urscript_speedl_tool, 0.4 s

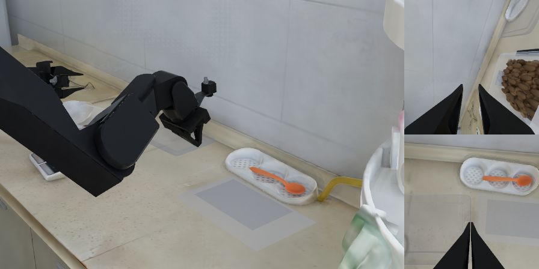R -11 510 1169, 35 88 33, 69 0 -73, 1. L -301 408 1300, 77 14 62, 7 95 -30, 29. Camera 621, 0 39 92, 100 0 0

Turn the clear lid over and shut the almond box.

speedl(in_tool([0.018, 0.022, -0.077, -0.07, -0.02, 0.14]), a=5) # right
rq_move(255) # right
speedl(in_tool([0.137, 0.047, 0.038, 0.12, 0.03, 0.25]), a=5) # left
rq_move(178) # left
